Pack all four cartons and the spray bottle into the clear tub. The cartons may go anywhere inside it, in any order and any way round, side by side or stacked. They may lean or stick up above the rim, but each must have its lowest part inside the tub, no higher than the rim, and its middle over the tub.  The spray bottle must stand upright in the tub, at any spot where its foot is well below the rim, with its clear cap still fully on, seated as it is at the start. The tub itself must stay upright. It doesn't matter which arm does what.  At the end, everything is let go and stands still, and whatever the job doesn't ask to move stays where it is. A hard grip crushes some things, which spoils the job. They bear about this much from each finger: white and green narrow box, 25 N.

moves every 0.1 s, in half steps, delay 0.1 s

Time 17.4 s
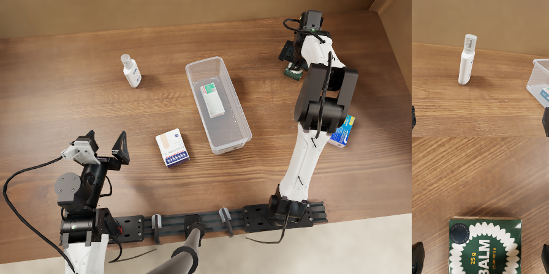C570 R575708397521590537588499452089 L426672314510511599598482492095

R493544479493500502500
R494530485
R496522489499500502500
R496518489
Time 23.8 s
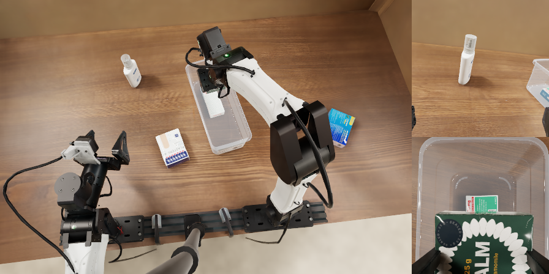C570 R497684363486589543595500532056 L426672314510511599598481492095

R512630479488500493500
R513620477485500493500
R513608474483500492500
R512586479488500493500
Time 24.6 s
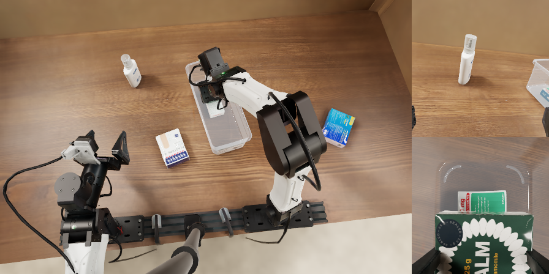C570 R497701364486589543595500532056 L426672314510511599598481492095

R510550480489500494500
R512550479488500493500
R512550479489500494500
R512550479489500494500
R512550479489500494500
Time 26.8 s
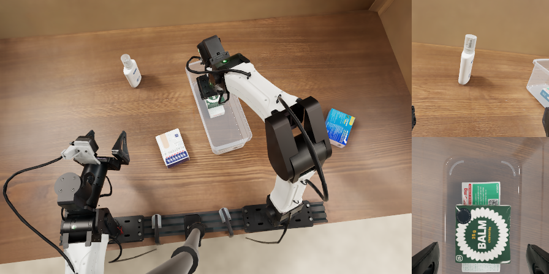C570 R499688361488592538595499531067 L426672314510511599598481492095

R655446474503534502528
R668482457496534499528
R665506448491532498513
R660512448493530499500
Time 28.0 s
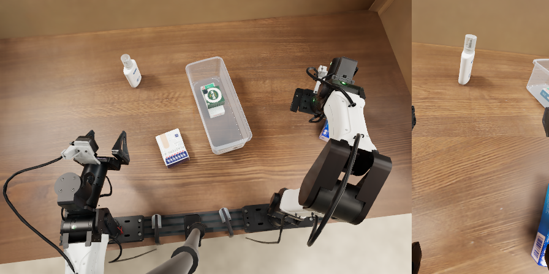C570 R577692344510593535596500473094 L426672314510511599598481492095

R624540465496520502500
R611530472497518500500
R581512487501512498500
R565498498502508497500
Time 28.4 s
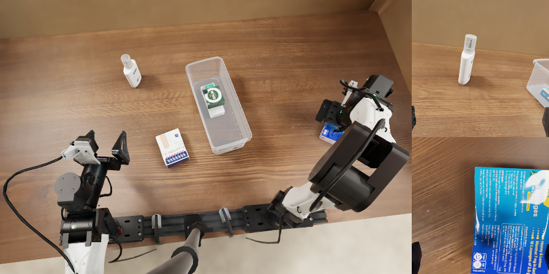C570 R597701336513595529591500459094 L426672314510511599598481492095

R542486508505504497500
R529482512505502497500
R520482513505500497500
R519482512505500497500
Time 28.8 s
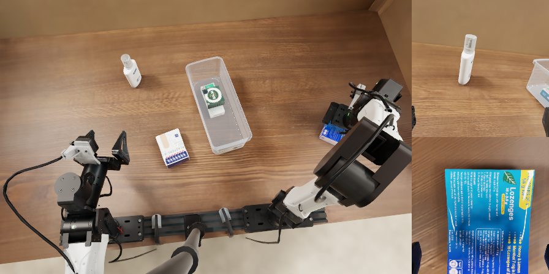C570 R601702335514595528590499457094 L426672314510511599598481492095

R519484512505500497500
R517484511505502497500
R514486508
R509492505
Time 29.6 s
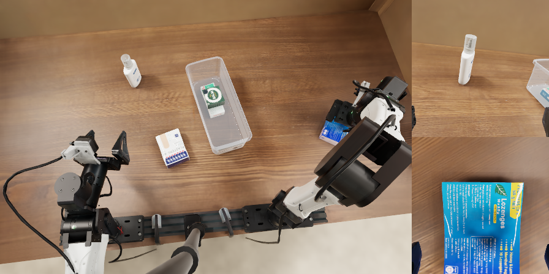C570 R604700337515594530590499457094 L426672314510511599598481492095

R497514498499500502500
R494528495498500503500
R493548492
R489564489496500505500
R483572479492500507500
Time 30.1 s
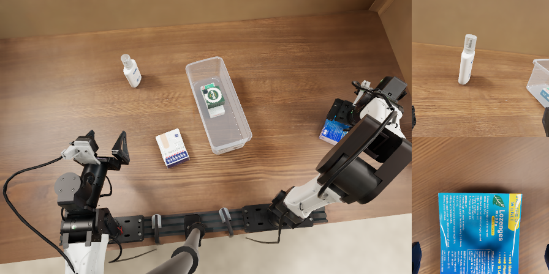C570 R605702339517593532590498457094 L426672314510511599598481492095

R480568477491500508500
R482550478492500507500
R482538481493500505500
R487526485498500503500
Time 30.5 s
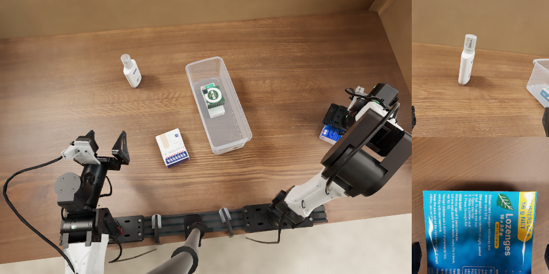C570 R605709338516594531590499457094 L426672314510511599598481492095

R489522489
R487520485
R485520483495500503500
R487518485
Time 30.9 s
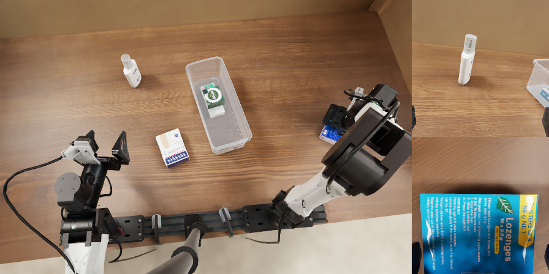C570 R606710339516593532590499456094 L426672314510511599598481492095

R485518483
R484518482495500503500
R484518482495500503500
R488514486
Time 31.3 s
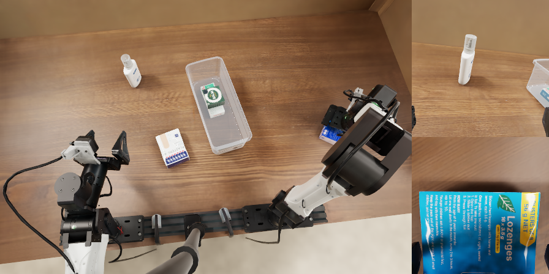C570 R605711339516593532590499456094 L426672314510511599598481492095

R495506493
R497502498
hold
hold
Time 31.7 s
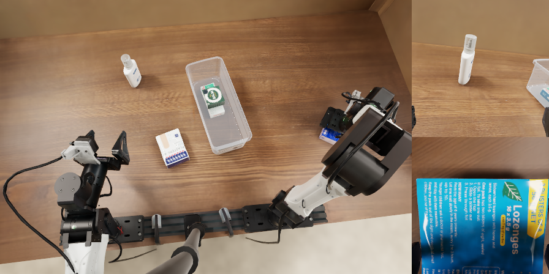C570 R604713337515594530590500457094 L426672314510511599598481492095

hold
hold
R500498500500500500472
R500498500500500500472
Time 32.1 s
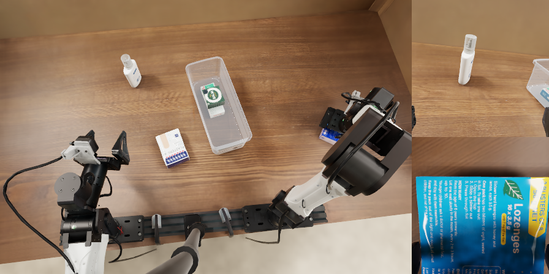C570 R604713337515594530590500457087 L426672314510511599598481492095

R500498500500500500487
R500498500500500500494
R500498500500500500494
R500498500500500500495
R508472509504500495505
R515446517508500493500
R487408523508494493500
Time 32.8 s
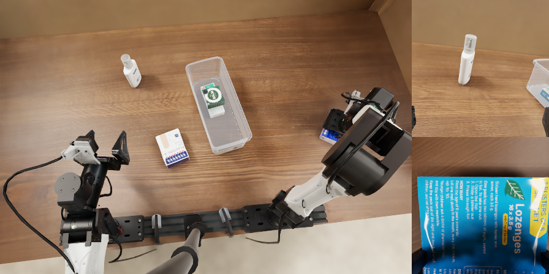C570 R603713336514594530590500457072 L426672314510511599598481492095

R463372537510488490500
R424370552514480488500
R395390560515474491500
R373416548508474496500
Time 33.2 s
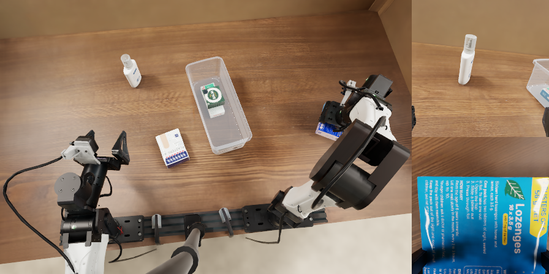C570 R593699339512595531594500466072 L426672314510511599598481492095

R370426543504476498500
R370426543507478498500
R372424547508478496500
R369430547511478496500
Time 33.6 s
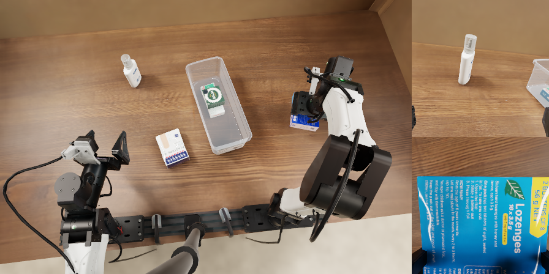C570 R567692343503596529599501485072 L426672314510511599598481492095

R368434552512480497500
R367442551511480499500
R365448552511480499500
R361466551507480498500
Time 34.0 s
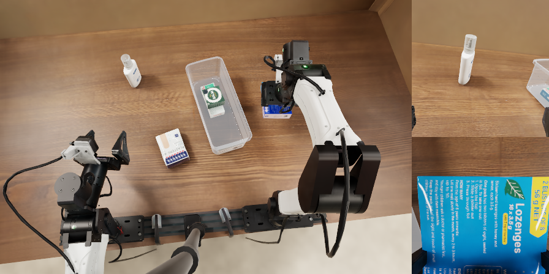C570 R543684349498595532600501504072 L426672314510511599598481492095

R359480547504480498500
R360484546503480500500
R362484547504480501500
R377484544506482499500
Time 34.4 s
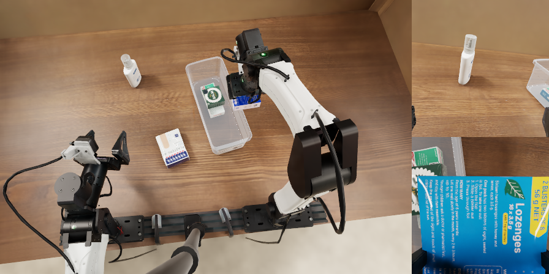C570 R518683355493595531598500521072 L426672314510511599598481492095

R391486539506484499500
R423486531506490499500
R446486527506494499500
R471486521
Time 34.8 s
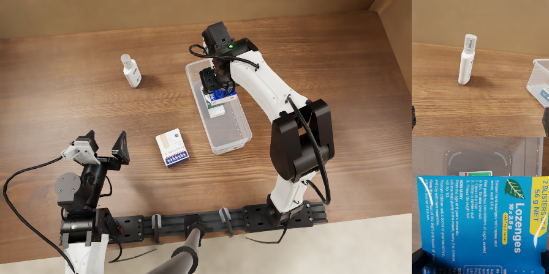C570 R501683359489595530595501532072 L426672314510511599598481492095

R484486518
R492486514
R493488512
R491488511
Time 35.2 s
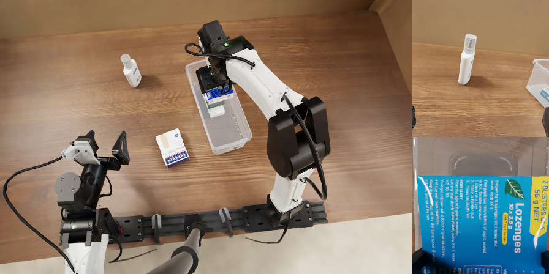C570 R499682360489595530594500533072 L426672314510511599598481492095

R493490509
R495494506
hold
hold
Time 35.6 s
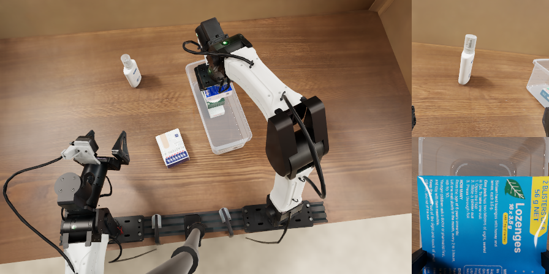C570 R498681362489594532595500532072 L426672314510511599598481492095

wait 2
R501518496497500500500
R503538492496500499500
R503566492
R505596487492500497500
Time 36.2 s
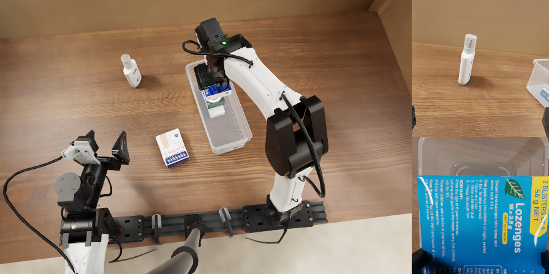C570 R498682363489594534595500532072 L426672314510511599598481492095

R509600482491500495500
R510588480491500495500
R508562483494500498500
R507546485
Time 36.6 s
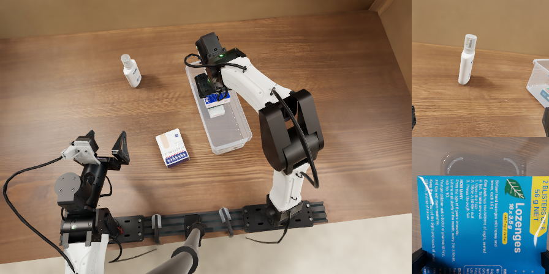C570 R498694362490594532595499532072 L426672314510511599598481492095

R506532489
R503522492498500499500
R503518492
R505516491
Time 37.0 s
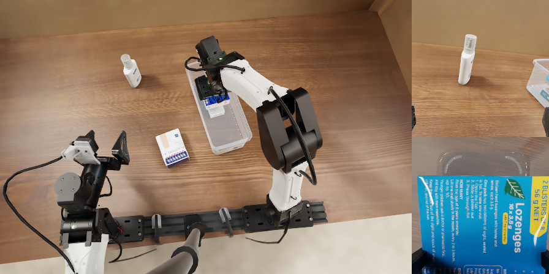C570 R498697363490594533595499532072 L426672314510511599598481492095

R506518489
R507518488
R507518488
R506514489
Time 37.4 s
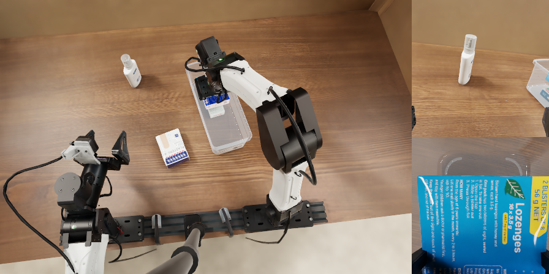C570 R498698363490594533595499532072 L426672314510511599598481492095

R504506495
hold
hold
hold
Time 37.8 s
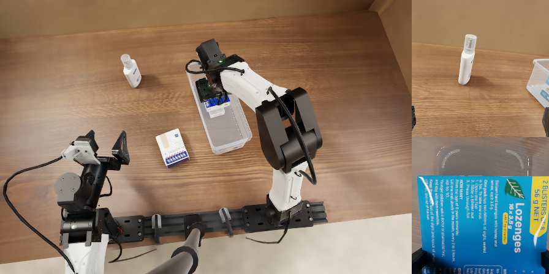C570 R498699362490594532595499532072 L426672314510511599598481492095

hold
hold
R500498500502500501514
R500498500502500501514
R494476511505500504509
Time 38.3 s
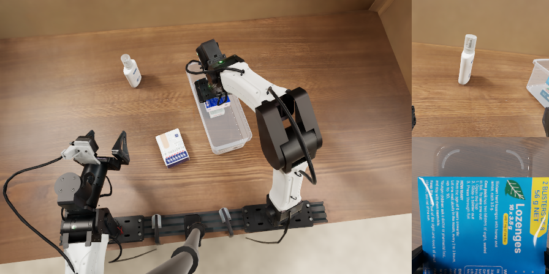C570 R498699362490594532595499532081 L426672314510511599598481492095

R490452523511500506500
R491416521511500506500
R494380521511500506500
R529366505515510507500 L519512502492494501500
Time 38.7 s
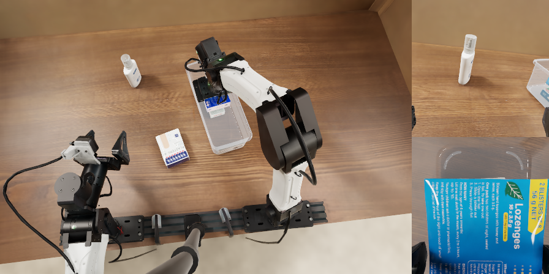C570 R498696362491595531595499532086 L426672314510511599598481492095

R565366492519518508500 L539524502483486502500
R609398471519528505509 L569550506464466504500
R644442455517536501509 L573560511451438507500
R657478442511538499500 L569560516447416512500
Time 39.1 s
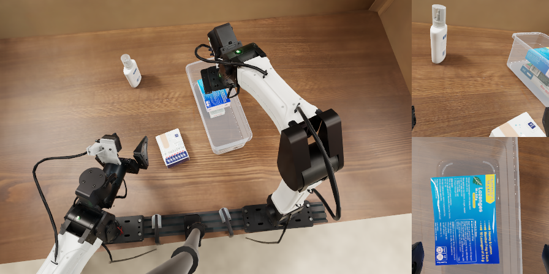C570 R508679358491592539597500524092 L443683313518530594598483486095

R654486443511538499500 L576530526459404511500
R650480447514538498500 L579504536483408499500
R648476451518536499500 L589488542503418480500
R645476454518534499500 L582482538512440471500
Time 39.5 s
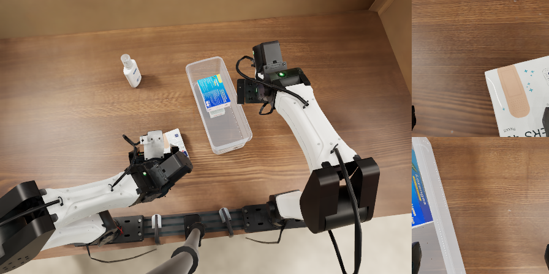C570 R531678349500590544600499504094 L453698312478564574597513518095

R641480453517530498500 L571490530512456471500
R616484459514522498500 L542486520512472479500
R595486463513516500500 L532486515511484483500
R563490475509506502500 L523484513510492487500
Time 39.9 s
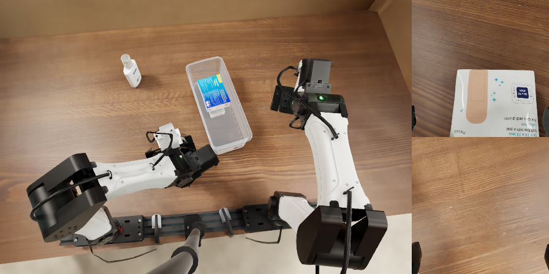C570 R559675341514585551597498478094 L462699315464566566590506543095

R539492482508500503500 L521484512507498491500
R513494493506496502500 L521484512505500494500
R501494498506494502500 L520484510504500495500
R496492502503494502500 L517486508
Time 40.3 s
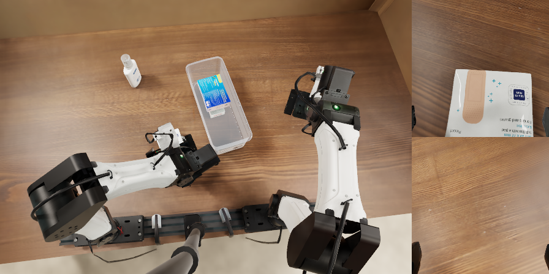C570 R566674338517583553596498473094 L463699316465566567589502546095

R497494500503494502500 L509492505
R497494500503494502500
R497494500503494502500
R497494500
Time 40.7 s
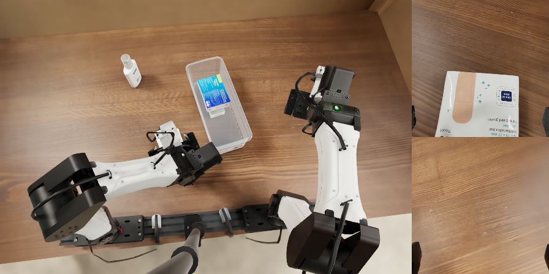C570 R566674338516583553597499474094 L465697317466565567589500546095

R498496499
hold
hold
hold
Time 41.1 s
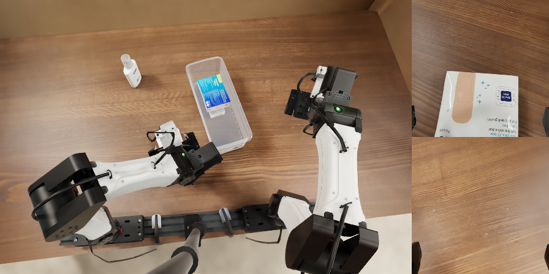C570 R566673338514583555597500476094 L465697317466565567589500546095

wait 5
L496514499500502503500
L494526498499506504500
L490546497498506506500
L483564492497508510500
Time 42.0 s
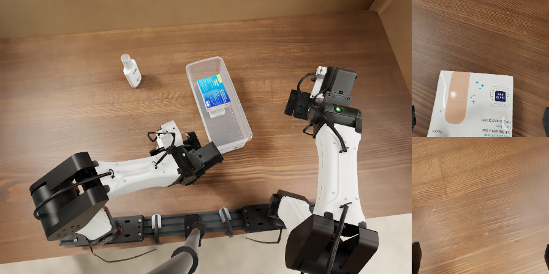C570 R566673338514583555597500476094 L467698318467565569589497545095

L479568488496506512500
L476560489493504512500
L480542490495504509500
L482530491497502508500
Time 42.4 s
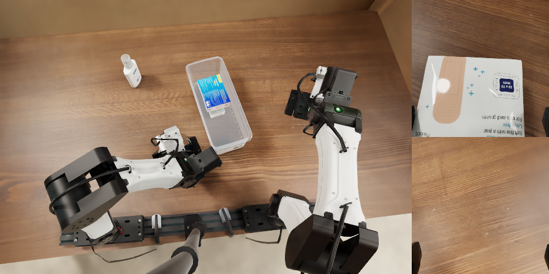C570 R566673338514583555597500476094 L466707317468565569590499543095

L483520492498502506500
L487516495499502504500
L487512495
L483512492
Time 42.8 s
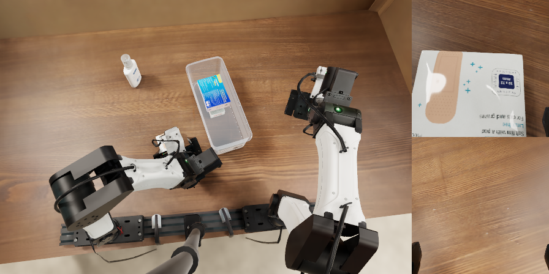C570 R566673338514583555597500476094 L467709318469565569590498543095

L483512492
L483512492
L483512492
L485508493
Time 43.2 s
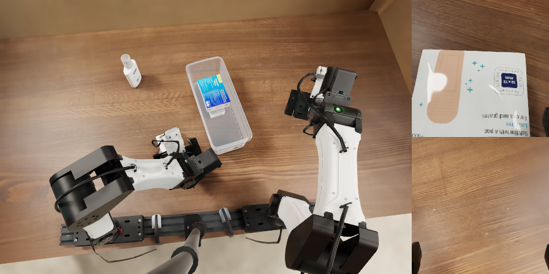C570 R566673338514583555597500476094 L466710317468565569591499542095

L490504497
L496502499
hold
hold
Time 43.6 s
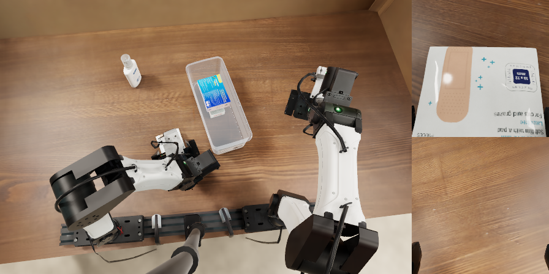C570 R566673338514583555597500476094 L465711317467565569591501542095

L499500502501498498470
L500500500501498498470
L500498500500500500486
L500498500498498499494
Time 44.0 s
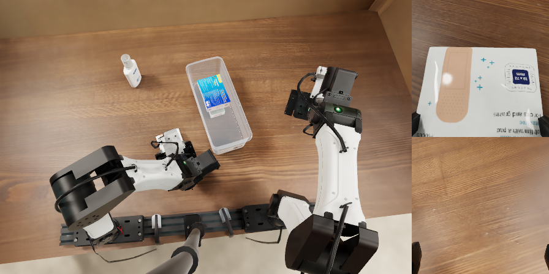C570 R566673338514583555597500476094 L465710317467565569591501542071

L500498500498498499494
L500498500500500497494
L511476506503500492504
L514454508505500491500
L522406517506500489500
L532364527508500486500
L553346552510502485500
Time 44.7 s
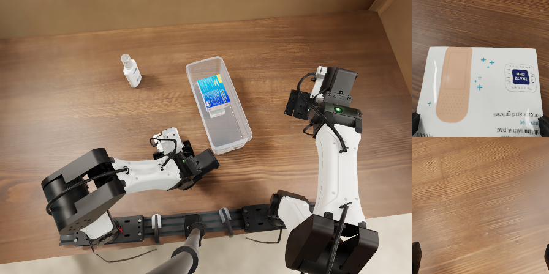C570 R566673338514583555597500476094 L464704316466565568591504542071

L561348568507504488500
L565372586502508494500
L570388595501510496500
L579428607496512502500
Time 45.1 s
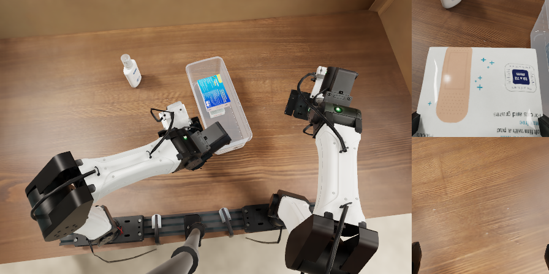C570 R566673338514583555597500476094 L473681327469564571591498541071

L583460611493514505500
L585492615493516505500
L587508616495516503500
L578518604496514502500
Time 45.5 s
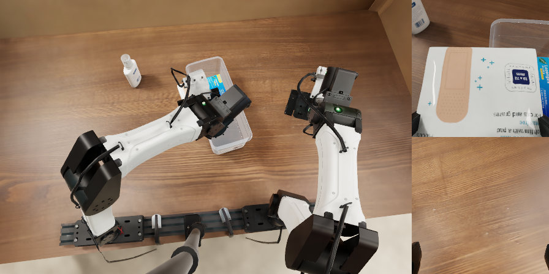C570 R566673338514583555597500476094 L486675346471564572593500537071

L569520590496512499500
L551512565497510498500
L537504550500508497500
L522496530500506497500
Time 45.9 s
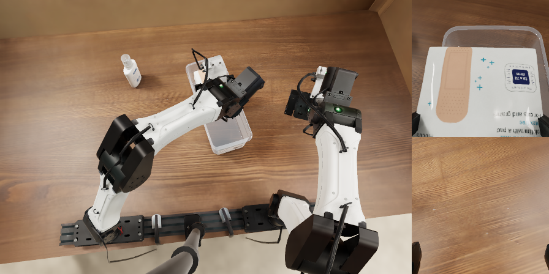C570 R566673338514583555597500476094 L496681358473565571594503533071

L515492520
L512490514
L509490515501502496500
L510490513
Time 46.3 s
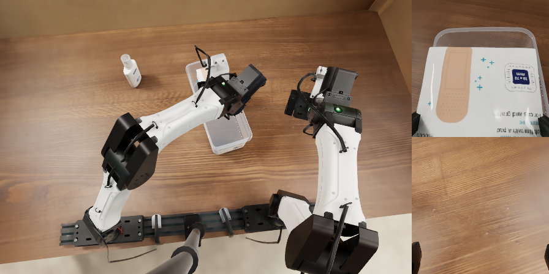C570 R566673338514583555597500476094 L498681360474565572595503532071

L505494509
L503498505
hold
hold
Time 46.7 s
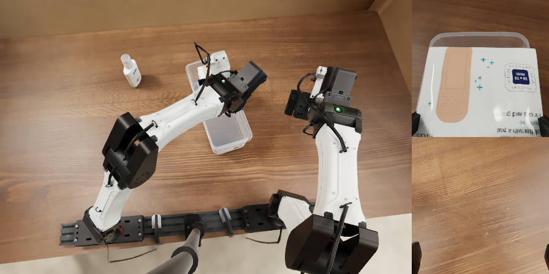C570 R566673338514583555597500476094 L498680361475565572595502531071

hold
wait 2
L496516499
L494530498499500502500
L491548495
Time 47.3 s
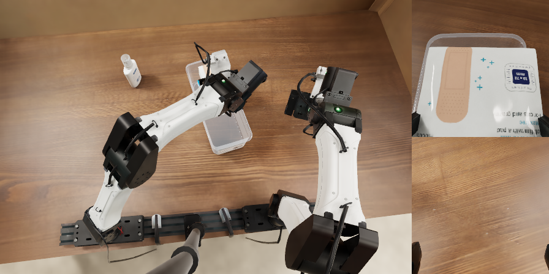C570 R566673338514583555597500476094 L499680362476564573595500531071

L486566492495500506500
L487562490494500508500
L487552487492500507500
L492534491496500505500
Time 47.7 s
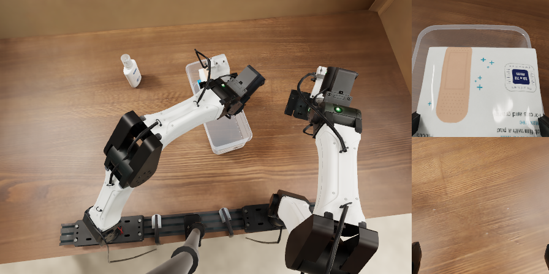C570 R566673338514583555597500476094 L499685363476564573595500531071

L494522495499500502500
L492520494
L489522491
L490522490496500505500
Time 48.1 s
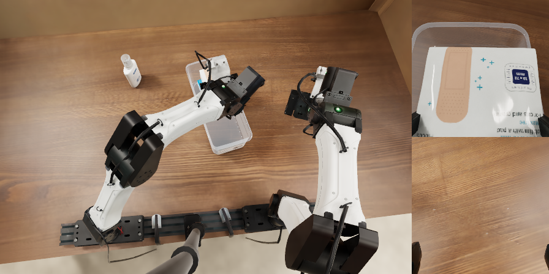C570 R566673338514583555597500476094 L500686363477564573595498531071

L490522490496500505500
L493516492
L495506496
hold
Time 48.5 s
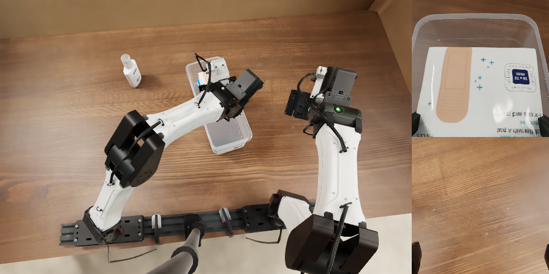C570 R566673338514583555597500476094 L499689362476565572595500531071

hold
hold
hold
L500498500500500500524
